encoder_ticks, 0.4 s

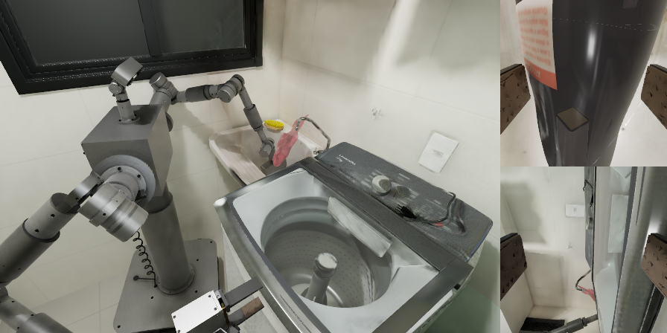R joints 41 -101 -53 -118 143 55 -10, 298 -523 115, 92 38 8, 7 3 -100, 78. L joints -31 105 -105 89 -3 12 -150, 566 331 -244, 22 16 -96, 85 45 27, 78. Camera 248 -797 645, 11 82 -56, 99 -14 0
2510,902,1440,708,3676,2671,1934,78,1696,3248,858,3055,2015,2188,340,78

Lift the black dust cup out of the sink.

2510,902,1440,708,3676,2671,1934,78,1654,3200,806,3109,2033,2103,347,78
